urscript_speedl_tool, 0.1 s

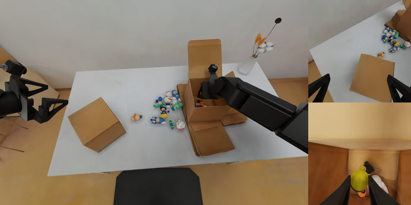R 225 538 354, -20 90 38, 98 18 8, 29. L -313 357 231, 43 64 63, 83 0 -56, 99. Base. Camera 672, 0 87 50, 100 0 0

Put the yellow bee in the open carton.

speedl(in_tool([-0.040, -0.004, 0.072, -0.01, -0.01, 0.09]), a=5) # right
rq_move(194) # right
speedl(in_tool([0.000, 0.000, 0.000, 0.00, 0.00, 0.00]), a=5) # left
rq_move(3) # left
set_base([0.000, 0.000, 0.00])
